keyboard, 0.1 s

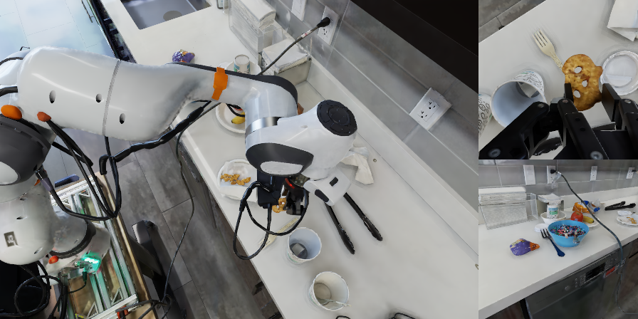R 124 685 280, -8 100 0, 1 0 100, 36. Camera 880, 0 86 51, 100 0 0

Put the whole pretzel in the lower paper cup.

> d10 f1 s18 l2
